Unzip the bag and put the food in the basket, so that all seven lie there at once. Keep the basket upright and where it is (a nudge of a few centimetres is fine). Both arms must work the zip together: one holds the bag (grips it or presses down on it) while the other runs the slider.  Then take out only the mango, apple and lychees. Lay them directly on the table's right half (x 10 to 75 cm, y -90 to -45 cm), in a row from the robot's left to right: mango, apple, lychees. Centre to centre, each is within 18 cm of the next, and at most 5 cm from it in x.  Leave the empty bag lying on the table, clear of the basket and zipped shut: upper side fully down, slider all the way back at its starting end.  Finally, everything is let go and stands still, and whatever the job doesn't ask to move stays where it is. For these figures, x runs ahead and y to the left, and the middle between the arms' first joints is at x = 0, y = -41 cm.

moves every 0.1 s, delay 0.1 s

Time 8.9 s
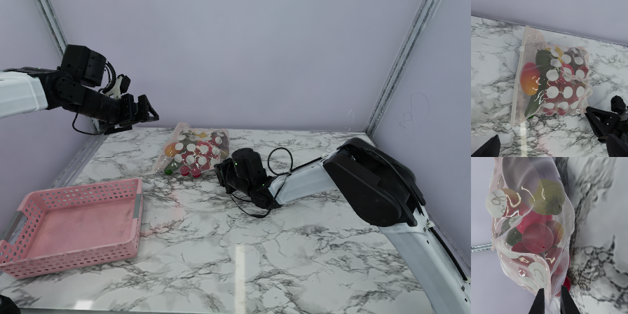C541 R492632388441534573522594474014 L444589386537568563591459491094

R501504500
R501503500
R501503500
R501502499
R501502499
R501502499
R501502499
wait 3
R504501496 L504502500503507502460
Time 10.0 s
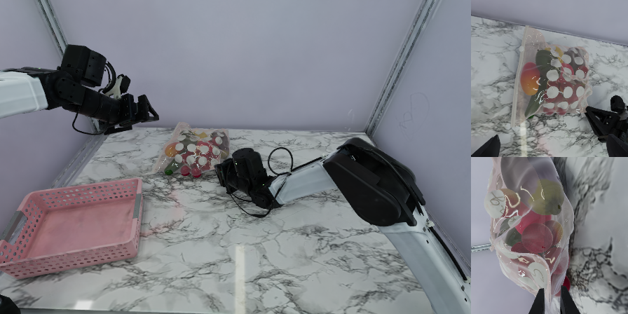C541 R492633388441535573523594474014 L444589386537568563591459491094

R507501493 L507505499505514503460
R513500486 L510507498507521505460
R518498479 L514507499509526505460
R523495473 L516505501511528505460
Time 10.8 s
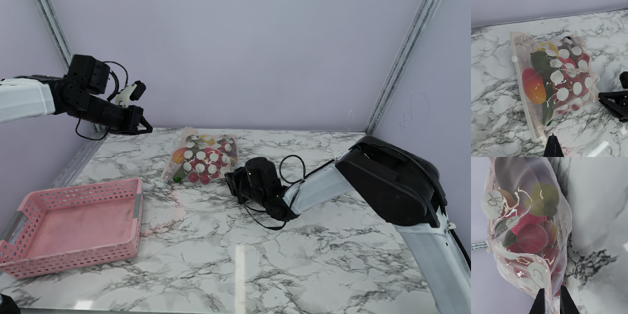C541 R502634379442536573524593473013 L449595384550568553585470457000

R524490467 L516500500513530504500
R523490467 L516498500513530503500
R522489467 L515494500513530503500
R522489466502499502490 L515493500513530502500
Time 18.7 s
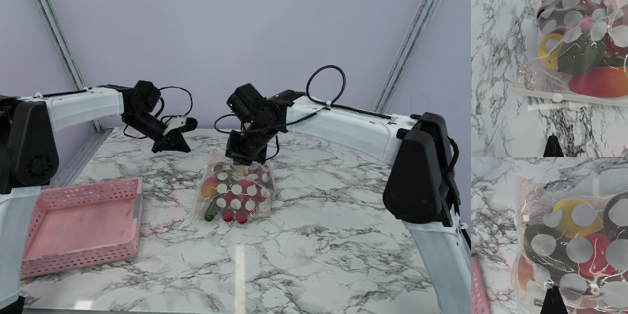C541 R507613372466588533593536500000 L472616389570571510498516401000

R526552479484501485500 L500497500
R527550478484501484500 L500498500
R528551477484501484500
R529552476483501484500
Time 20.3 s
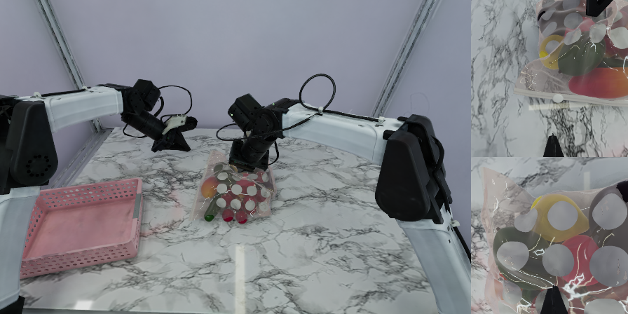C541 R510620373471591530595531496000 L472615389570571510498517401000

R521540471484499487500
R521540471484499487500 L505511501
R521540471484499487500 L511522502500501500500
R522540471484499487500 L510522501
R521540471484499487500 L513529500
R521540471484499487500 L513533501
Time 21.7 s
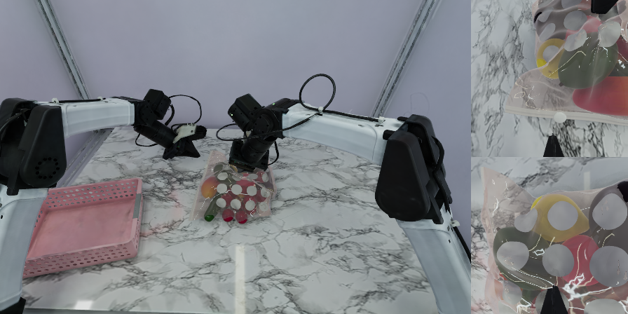C541 R510620373471591530595531496000 L479622389572569511495521402000

R522540471484499487500 L507533500496499503500
R522540471484499487500 L505530500496498503500
R522540471484499487500 L503527500497498503500
R522540471484499487500 L501526500497498503500
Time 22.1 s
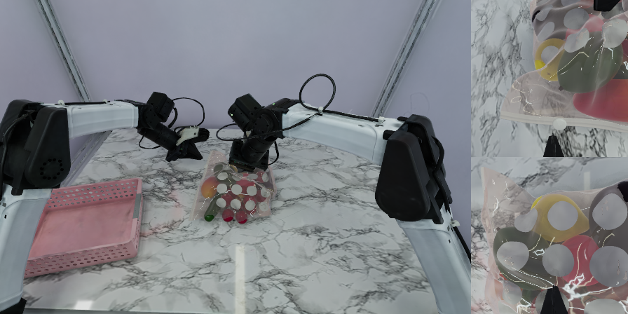C541 R510620373471591530595531496000 L481624389572568511495521402000

R522540471484499487500 L500526500496498503500
R522541471484499486500 L500525500496499503500
R522540471484499486500 L500524500496499503500
R522540471484499487500 L500522499496499502500
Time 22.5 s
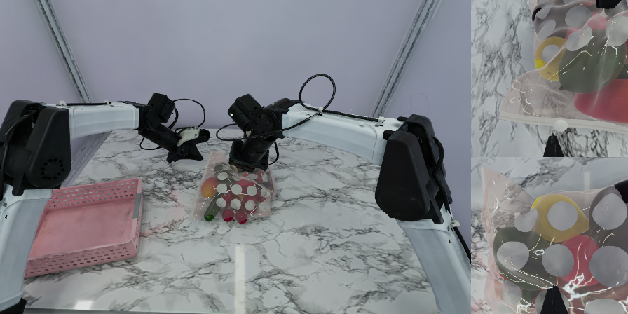C541 R510620373471591530595531496000 L481626390572569511496520402000

R521540472485499487500 L500515499
R521540472485499487500 L500505500
R522540471484499487500
R522540471484499486500
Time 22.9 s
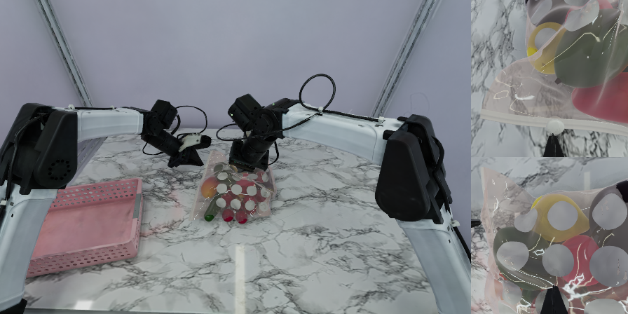C541 R510620373471591530595531496000 L481631389570571509496517402000

R522540471484499486500
R522540471484499487500
R521540472485499487500 L502502501
R521540472485499487500 L505504503
R522540471484499487500 L505506502
R522540471484499486500 L506507501499501501500
R522540471484499486500 L506507498499501501500
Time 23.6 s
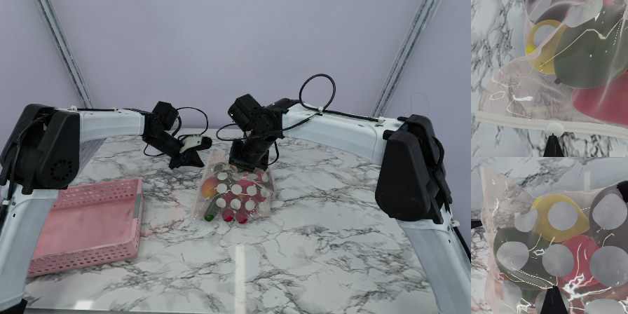C541 R510620373471591530595531496000 L481632389570571509496516401000

R522540471484499487500 L508512494497502502500
R521540472485499487500 L509516490496502502500
R521540472485499487500 L510520487495503503500
R522540471484499487500 L510519485496503503500
R522540471484499486500 L509518483496503502500
R522540471484499486500 L509517479497503502500
R522540471484499486500 L508517475497503502500
R521540472485499487500 L507517469496503503500
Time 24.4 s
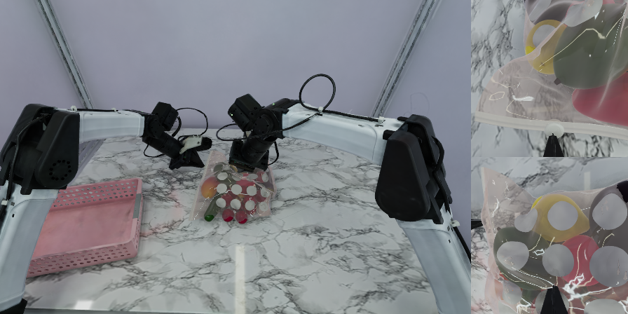C541 R510620373471591530595531496000 L481632389571570510497518402000

R521539472485499487500 L506517464495503503500
R521539472485499487500 L505517461494502503500
R522540471484499486500 L504517460494502504500
R522540471484499486500 L504516460494502504500
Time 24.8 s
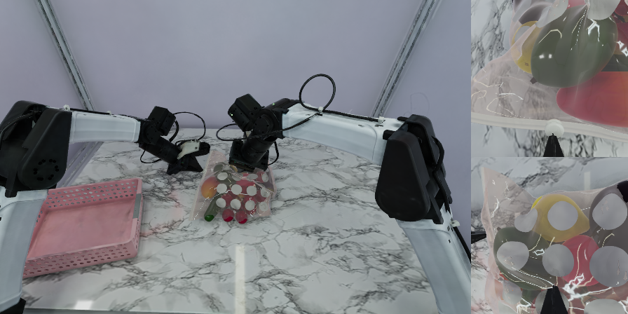C541 R510620373471591530595531496000 L481633384571569511497519402000

R522540471484499486500 L504516461494503504500
R521540472485499487500 L504516461494503503500
R521539472485499487500 L503515461495503503500
R521540472485499487500 L503515461495502503500
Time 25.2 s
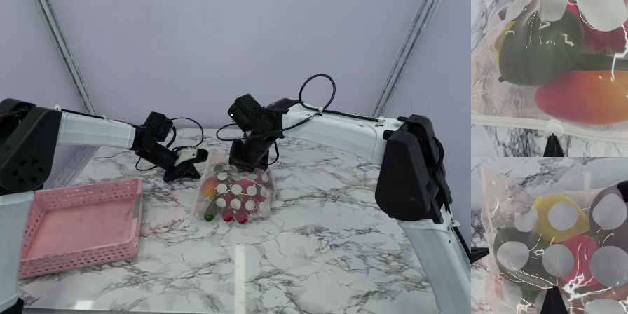C541 R510620373471591530595531496000 L480634376571570511497518402000

R522540471484499486500 L503515461495502504500
R522540471484499486500 L503514462495502504500
R522540471484499486500 L502514462495502503500
R521540472485499487500 L502514462494502503500
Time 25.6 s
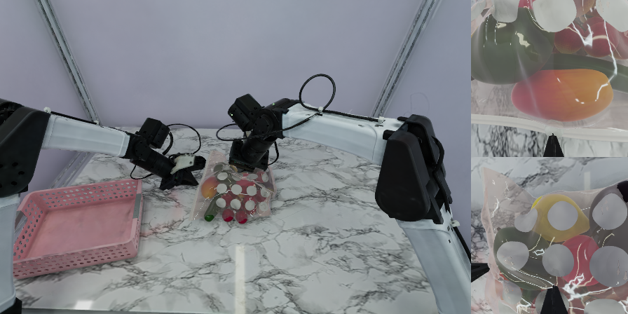C541 R510620373471591530595531496000 L479634370571570511497519402000

R521540472485499487500 L501514462494502503500
R521540472485499487500 L501514462495502505500
R522540471484499486500 L500514461495502507500
R522540471484499486500 L499514461495502508500
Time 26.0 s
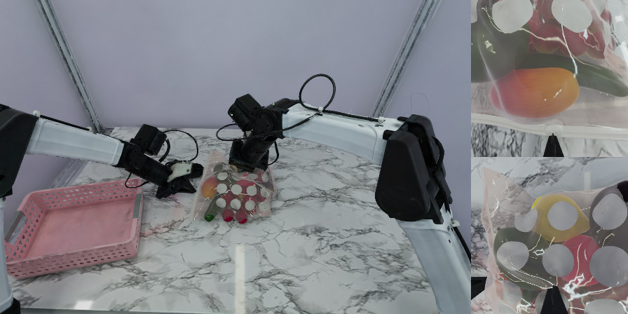C541 R510620373471591530595531496000 L478635363570570511497518402000

R522540471484499486500 L499514462495502508500
R521540472485499487500 L498514462495502508500
R521539472485499487500 L498514462495501508500
R521540472485499487500 L497514462495501508500
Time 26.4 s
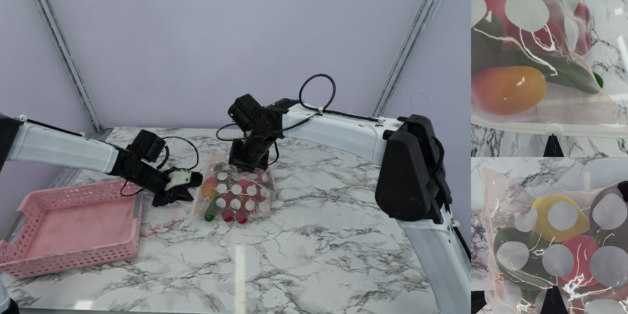C541 R510620373471591530595531496000 L477636356567574512497518402000

R522540471484499486500 L496514461495501509500
R522540471484499486500 L495515462494502510500
R522540471484499486500 L495515464493502510500
R521540472485499487500 L495515468493503510500
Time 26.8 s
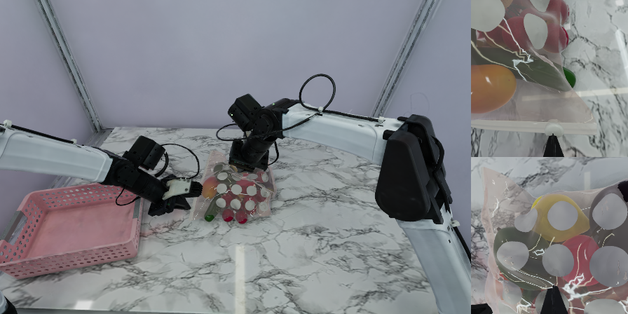C541 R510620373471591530595531496000 L476636349562577512496519402000

R521540472485499487500 L495514468492503510500
R521540472485499487500 L495514469491503509500
R522540471484499486500 L494514468491503509500
R522540471484499486500 L494514468490503509500
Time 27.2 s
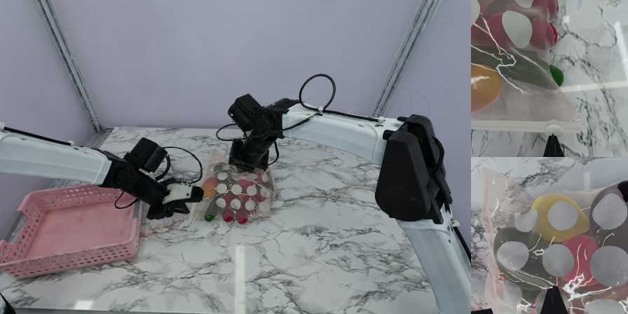C541 R510620373471591530595531496000 L475637346558580512495519402000

R522540471484499486500 L494514471491503508500
R521540472485499487500 L495513471491503508500
R521539472485499487500 L496513472492504507500
R521539472485499487500 L497512473492504507500
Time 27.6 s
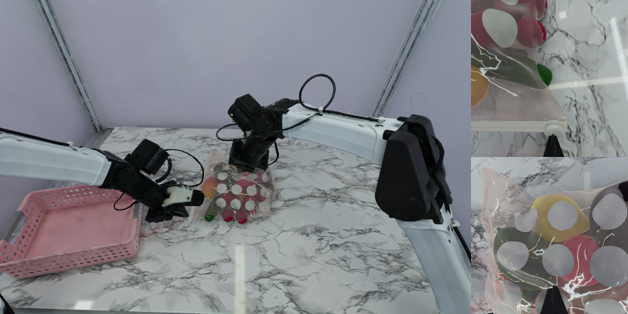C541 R510620373471591530595531496000 L475637343555583510493517402000

R522540471484499486500 L497512475492503506500
R522540471484499486500 L497512476492503505500
R522540471484499486500 L497512476492503504500
R521540472485499487500 L497512476492503504500
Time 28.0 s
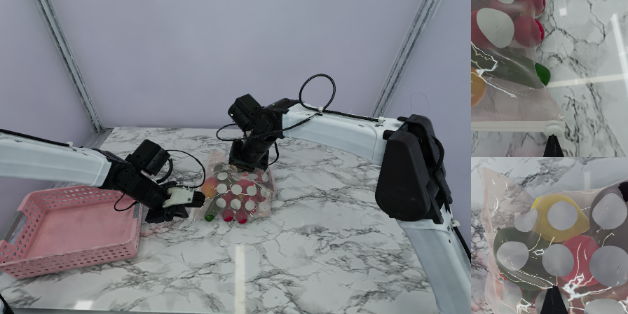C541 R510620373471591530595531496000 L475637343554584511493518402000

R521539472485499487500 L497512476491503504500
R521539472485499487500 L497512476491503504500
R522540471484499486500 L497512476491504504500
R522540471484499486500 L497512476491504504500
R522540471484499486500 L497504486495502502500
R521540472485499487500 L496497495498501501500
R521539472485499487500 L492488497499500501500
R521540472485499487500 L487479499500500500500
R516530478488500490500 L486472510499500497500
R511520485492500493500 L489465523501501492500
R507513490494500496500 L496464539501501487500
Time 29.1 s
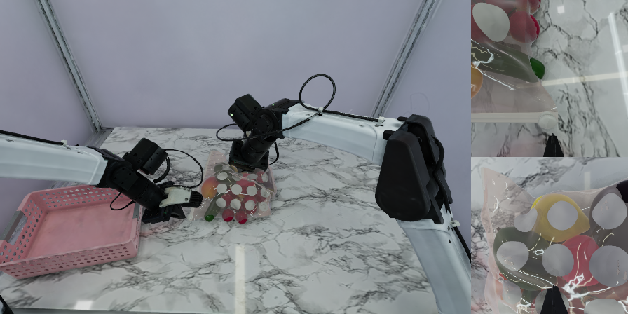C541 R510620373471591530595532496000 L473635343553584510494515401000

R504506495497500499500 L503465545501503483500
R501502498498501500500 L508474538500505484500
R503490497 L508484536499505482500
R503478496 L508486537499505480500
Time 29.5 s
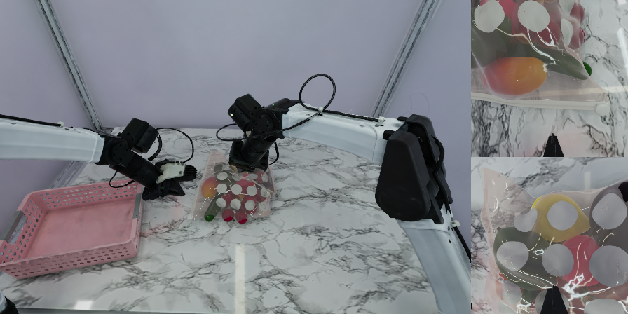C541 R510620373471591530595532496000 L472628356562577512498517402000

R504474495 L508485534500504481500
R505469493500499500500 L508487541503503478500
R508472488500498499500 L510487543504502475500
R509472487 L510486540505502476500
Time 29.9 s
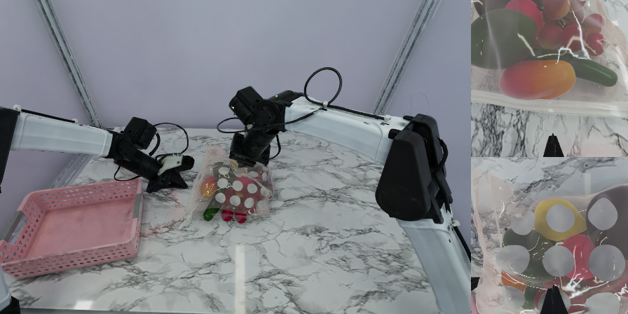C541 R511616373471591530595532496000 L473630365573568509500514401000

R513470484506492499526 L509490542505501476500
R517467481511487499526 L510490541505501476500
R521464478517482499521 L513494539506502480500
R518460478519479501500 L512499533505502485500
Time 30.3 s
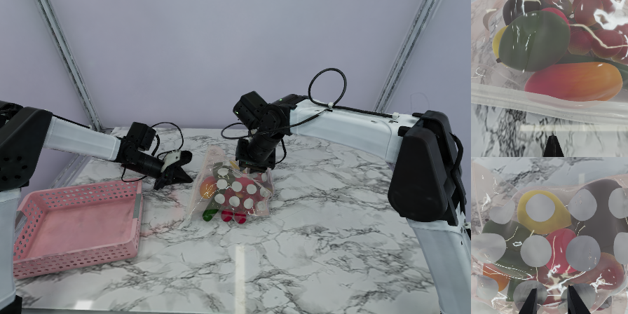C541 R516617369474592530596526502026 L475635375583554511504514401000

R515461482522478502500 L508494522505502490500
R513461486524478502500 L505486516505502492500
R511460489526478502500 L503480512505502494500
R510459491527478503500 L502480511505502494500
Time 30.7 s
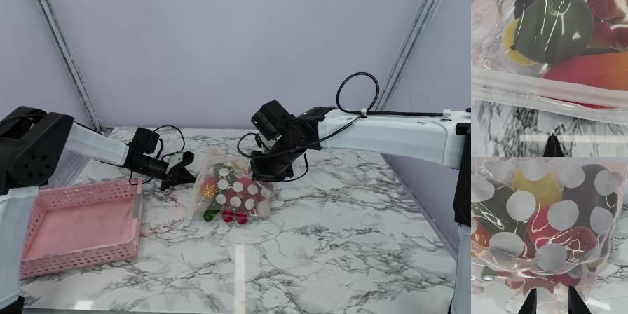C541 R525617360470589535594521527026 L477639380586549511504514401000

R510459491527478503500 L502482510504501495500
R510460490526478503500 L501483508503501495500
R504461496521484503500 L500485508503501496500
R504462498520485504500 L499490506502501497500
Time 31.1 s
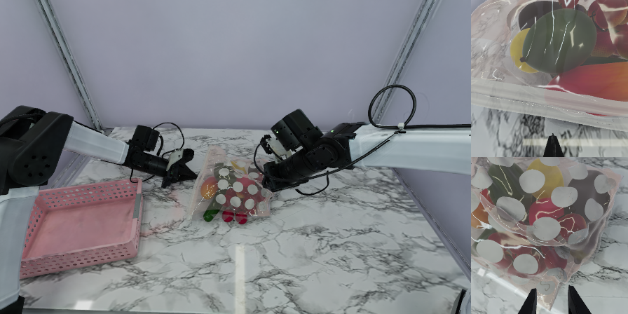C541 R530615355464584542587514546026 L478636381588546511504516401000

R504465498519486504500 L498494503
R508470494517486503500
R504469496514489504500
R501466499513491505500 L500502499
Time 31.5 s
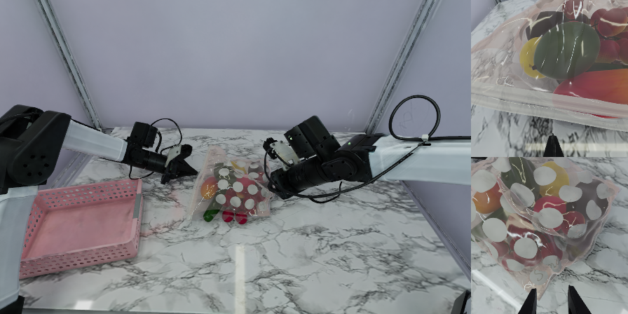C541 R533614352460579546581506559026 L477634382589544512504518402000

R500469499512492505500 L500502499
R502472496511491504500 L500502499
R503472496511491505500 L500502499
R503471496511491505500
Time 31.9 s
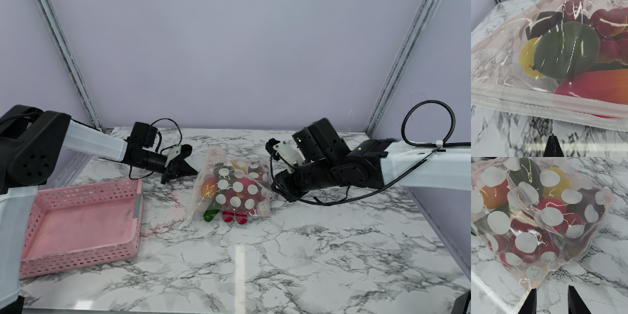C541 R535613351457576548576501565026 L477634382589544511504518402000

R502471496511492505500
R499471498509494505500
R497472500507496506500 L500502499
R496473501506497506500
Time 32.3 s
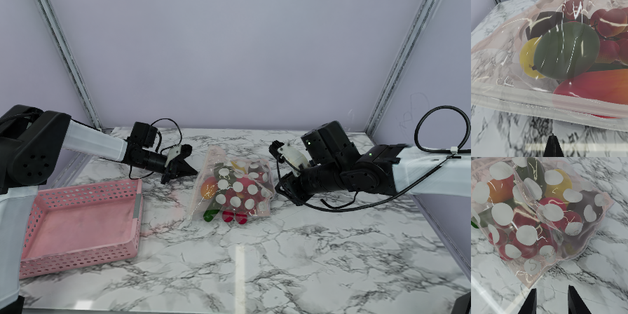C541 R536612350455574550572497569026 L477634382589544511504518402000

R496475501505498506500
R497475500505498506500
R497476500504498506500
R497478500504499505500
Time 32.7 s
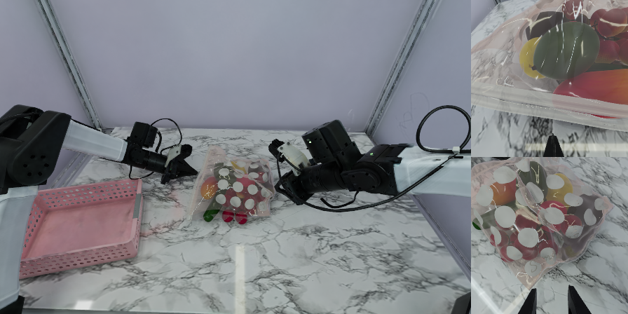C541 R536609350453572551571498570026 L477634382589544511504518402000

R497484501503499504500
R498493501
R498498501
hold
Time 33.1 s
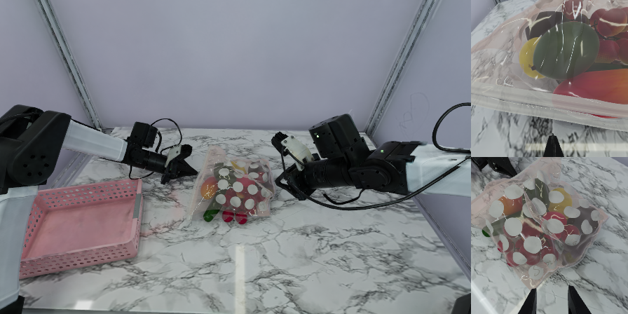C541 R535606350450569552571498571026 L477634382589544511504518402000

hold
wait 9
L505500499498503501500
L509500498496506502500
L515497499497506502500
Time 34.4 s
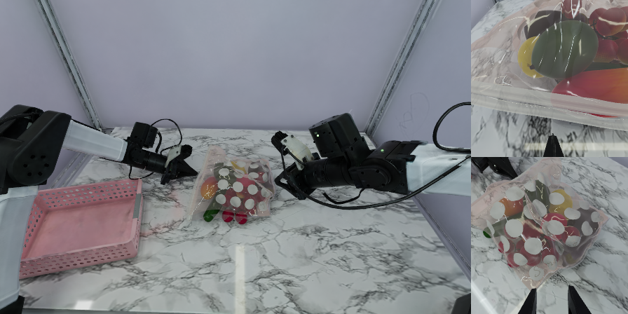C541 R535605350450569552571498571026 L477634382589545510503516401000

L520494499498505501500
L522488494498503500500
L522482495
L518472498
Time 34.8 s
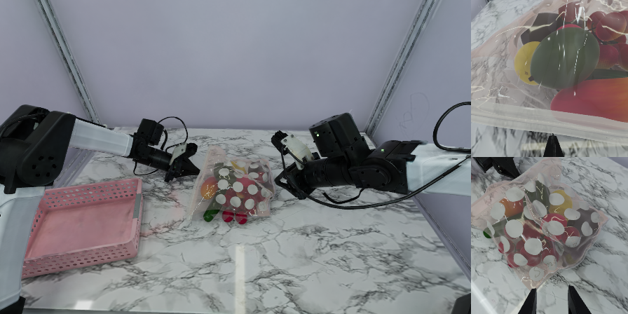C541 R535605350449569552571498571026 L481633382588546506499515401000

L515463499
L516453498
L517444497
L517437498503500498500
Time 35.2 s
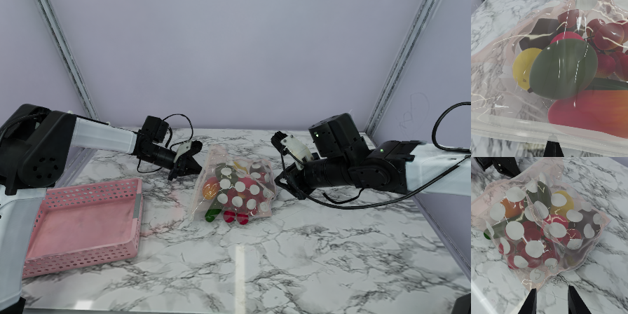C541 R535605350450569552571498571026 L484630381588548504498511401000

L518435498504500498500
L519438497503500498500
L520443496
L515455496
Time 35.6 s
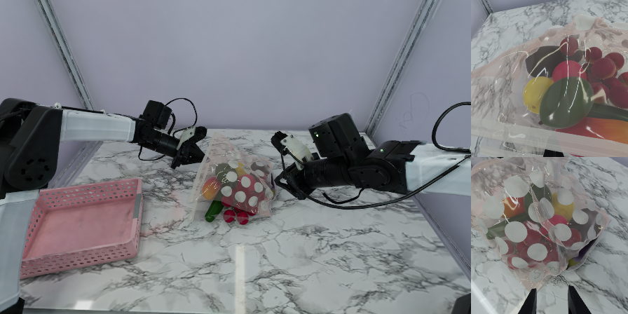C541 R535605350450569552571498571026 L489617381588547504498513401000

L510466497
L505473497
L503475499
L504474499503499498500
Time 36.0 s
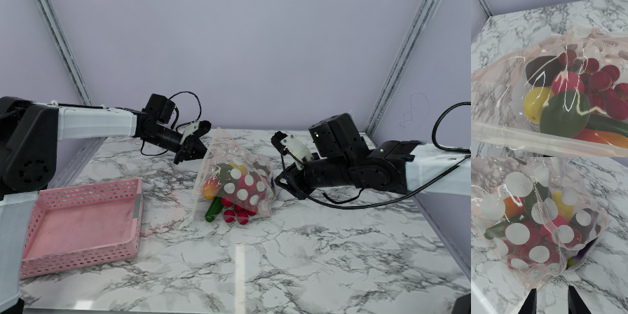C541 R535605350450569552571498571026 L491614381588548503498511401000

L504474500503499498500
L504475500504499498500
L504480500503500498500
L503490500
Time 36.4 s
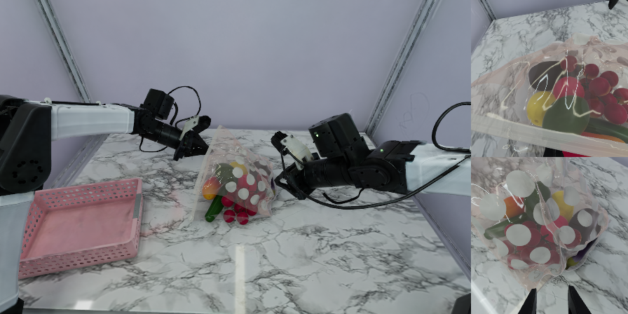C541 R535605350450569552571498571026 L491609380588547505499513401000

hold
L500506500
L500507500
L500507500
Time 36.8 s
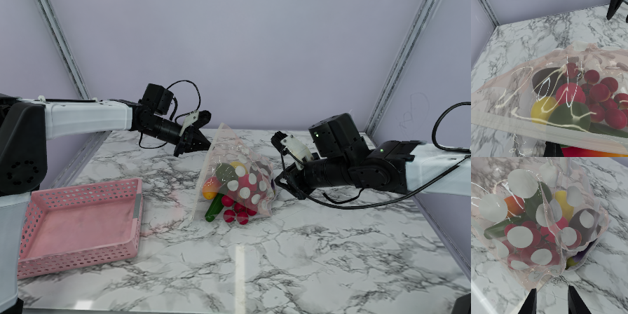C541 R535605350450569552571498571026 L492606381589546506499515401000

L500507500
L500506500
L500506500
L500506500
L500506500
L500506500
L500506500
L500505500
L500503500
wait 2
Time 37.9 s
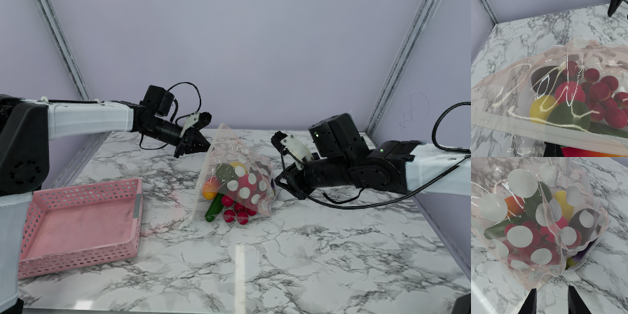C541 R535605350450569552571498571026 L492608381589546505499514401000

hold
R511498510498504499474 L491498499
R522496520497508498474 L482495499
R532495528496511498487 L474493499
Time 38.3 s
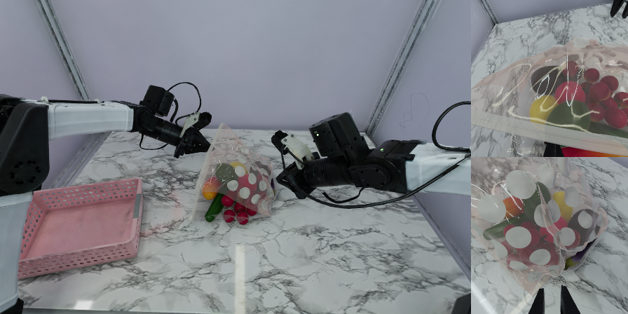C541 R536604352450569553572498569007 L492608381589546505499514401000

R537497528494511497500 L469490495
R537501524492511496500 L466487492501500500500
R535503522491510496500 L467484487
R534503521491509496500 L473483472504497503500
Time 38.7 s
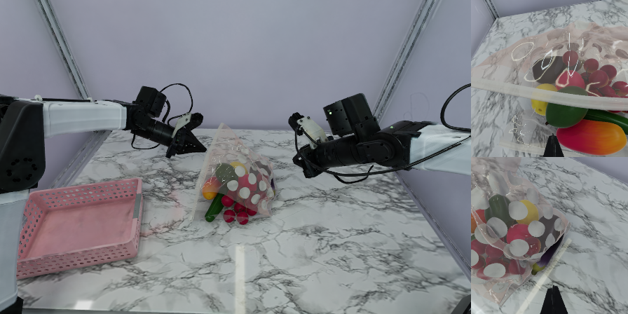C541 R547600364459570559581499558000 L485609381588548506500512401000

R534504520491509496500 L479483461507495506500
R534503520491509496500 L482485455509492509500
R534503520491510496500 L484484461513489511500
R534503520490510496500 L488489464514488512500
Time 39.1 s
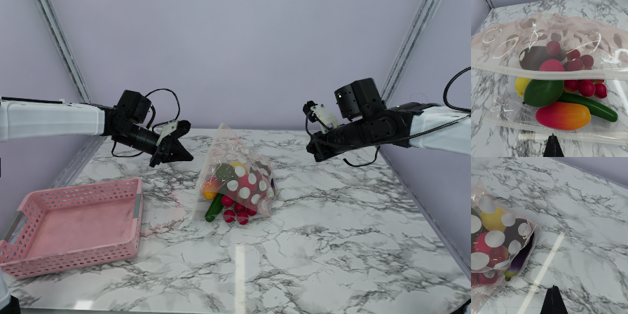C541 R558598374468573560588499548000 L478608369584553510503514401000

R535503519490510496500 L488496464513486513500
R536503519490511496500 L486499465512485514500
R537504519490511496500 L484499467512484514500
R536504519490511496500 L483498468512483513500
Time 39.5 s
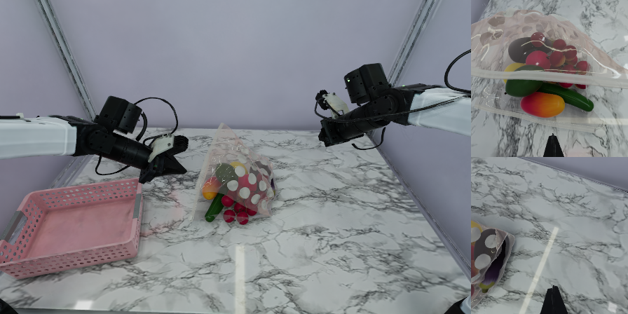C541 R568596384476576560593500538000 L475607354576562521508524403000

R536504519490511497500 L486500471512483513500
R537504518489512496500 L488503473511482513500
R537504518489513496500 L490505476511482513500
R527506508491510497500 L496509476512479515520
